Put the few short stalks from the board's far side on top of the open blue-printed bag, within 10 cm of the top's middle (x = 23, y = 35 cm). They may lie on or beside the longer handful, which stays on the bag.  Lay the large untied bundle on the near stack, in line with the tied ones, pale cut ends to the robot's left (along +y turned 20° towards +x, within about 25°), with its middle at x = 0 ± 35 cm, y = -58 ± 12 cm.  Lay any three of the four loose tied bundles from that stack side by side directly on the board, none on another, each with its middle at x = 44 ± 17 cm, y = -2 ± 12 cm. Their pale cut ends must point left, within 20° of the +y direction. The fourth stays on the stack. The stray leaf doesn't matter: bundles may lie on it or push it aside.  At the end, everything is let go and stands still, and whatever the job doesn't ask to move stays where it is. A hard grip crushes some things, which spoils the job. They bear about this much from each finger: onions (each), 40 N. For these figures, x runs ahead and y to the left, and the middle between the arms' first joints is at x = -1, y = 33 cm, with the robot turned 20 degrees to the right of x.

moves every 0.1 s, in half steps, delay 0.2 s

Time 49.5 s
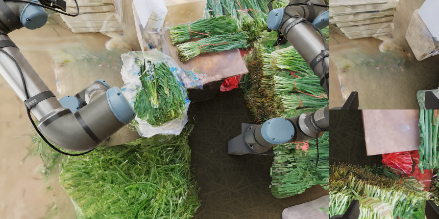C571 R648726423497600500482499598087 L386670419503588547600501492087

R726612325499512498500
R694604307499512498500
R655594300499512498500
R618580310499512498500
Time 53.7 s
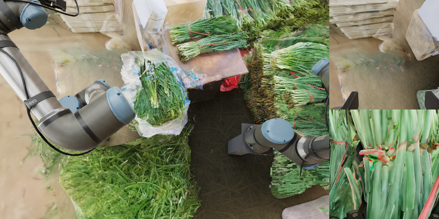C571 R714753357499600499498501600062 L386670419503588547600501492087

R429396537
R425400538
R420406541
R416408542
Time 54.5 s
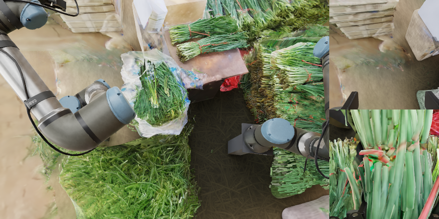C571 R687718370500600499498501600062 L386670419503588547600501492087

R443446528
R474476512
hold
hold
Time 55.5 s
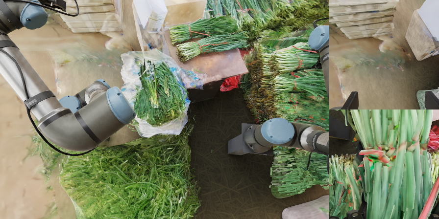C571 R670707381500600500497500600062 L386670419503588547600501492087

R282576653501484502490
R249586633501482502490
R230592602499482503490
R233594566499484503490
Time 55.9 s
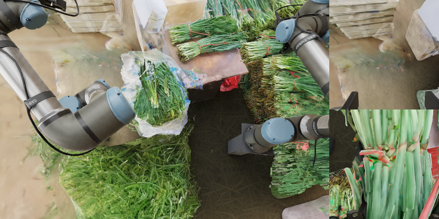C571 R638718408499600500488500599062 L386670419503588547600501492087

R260586532499486503490
R309570510499488503490
R377544501500492500490
R445520499
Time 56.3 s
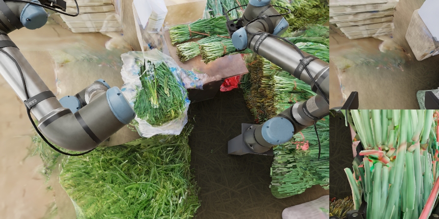C571 R592735419497600499478500598062 L386670419503588547600501492087

R487504499
hold
hold
hold
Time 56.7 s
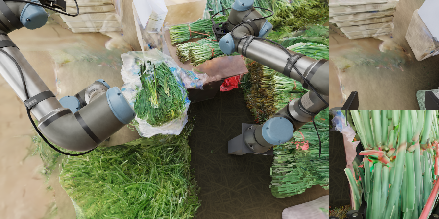C571 R581739419497600499475500597062 L386670419503588547600501492087

R501510502
R501522502
R500532500
R500534500
R500534500
R500534500
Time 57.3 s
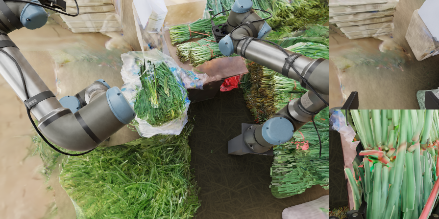C571 R581742420497600500475500597062 L386670419503588547600501492087

R501534497
R501534497
R501534497
R500532500
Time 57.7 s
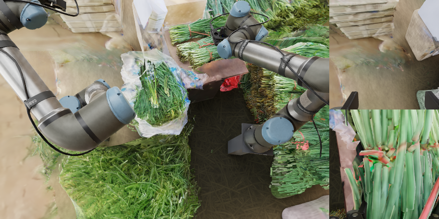C571 R581748420497600500475500597062 L386670419503588547600501492087

R500532500
R500532500
R501534497
R501534497
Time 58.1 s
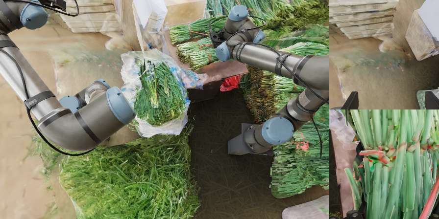C571 R581754420497600500475500597062 L386670419503588547600501492087

R501534497
R500532500
R500534500
R500534500
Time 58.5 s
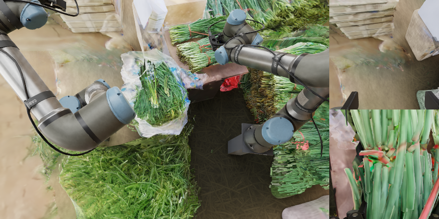C571 R581759420497600500475500597062 L386670419503588547600501492087

R501530497
R501524497
R501518497
R500516500
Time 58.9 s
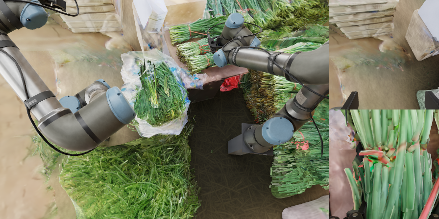C571 R581765420497600500475500597062 L386670419503588547600501492087

R500510500
R500510500
R501506497498500501526
R501504497498500501526
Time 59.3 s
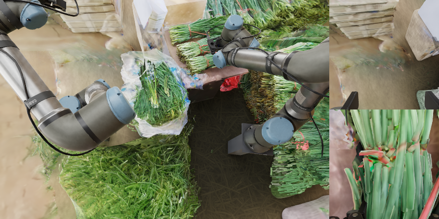C571 R581767420497600500475500597062 L386670419503588547600501492087

R501502497498500501526
R499500498500500500518
R500486500500500500505
R500472500
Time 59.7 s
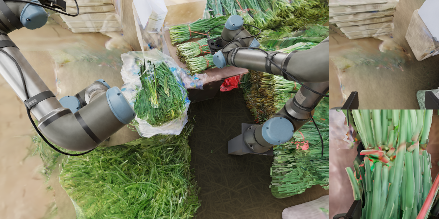C571 R581767420497600499476500597085 L386670419503588547600501492087

R500438500
R500416500
R500390500
R500382500
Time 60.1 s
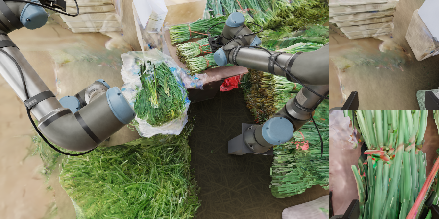C571 R581761419497600499476500597087 L386670419503588547600501492087

R500420500
R500466500
hold
hold
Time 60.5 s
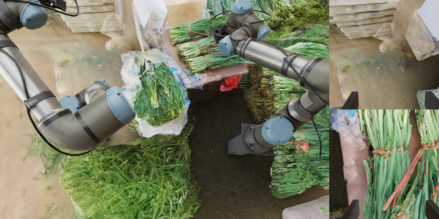C571 R581744419497600499476500597087 L386670419503588547600501492087

hold
hold
hold
hold
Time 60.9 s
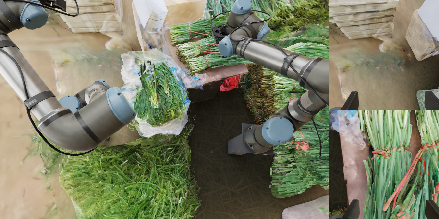C571 R581744419497600499476500597087 L386670419503588547600501492087

hold
hold
hold
hold
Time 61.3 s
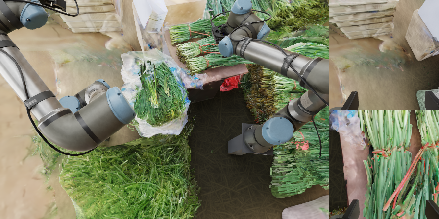C571 R581744419497600499476500597087 L386670419503588547600501492087

hold
hold
hold
hold
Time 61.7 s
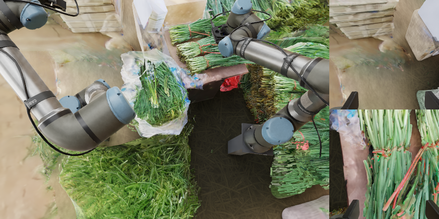C571 R581744419497600499476500597087 L386670419503588547600501492087

done
